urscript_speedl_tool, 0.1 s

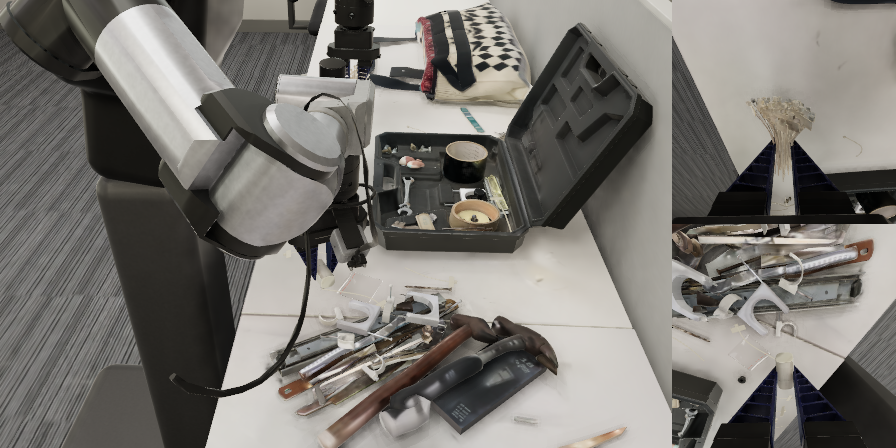R -27 617 755, -1 100 -1, -92 -1 -39, 22. L 37 608 1429, 1 100 -1, 99 -1 -16, 22. Camera 670, -1 57 82, 100 1 0

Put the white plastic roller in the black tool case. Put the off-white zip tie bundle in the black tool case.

speedl(in_tool([0.003, -0.004, -0.057, 0.00, 0.00, 0.00]), a=5) # right
rq_move(255) # right
speedl(in_tool([0.003, 0.006, -0.058, 0.00, 0.00, 0.00]), a=5) # left
rq_move(255) # left
